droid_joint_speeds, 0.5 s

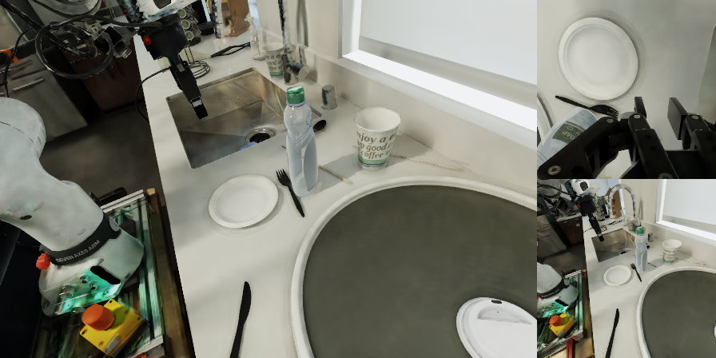R joints 0 -44 16 -159 -4 118 13, 319 41 177, 7 -24 -97, 0 97 -24, 28. Camera 283 -482 415, 20 71 -67, 89 -41 -18

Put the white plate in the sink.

[-0.28, 0.46, 0.11, 0.06, -0.05, 0.25, 0.44, 0.68]
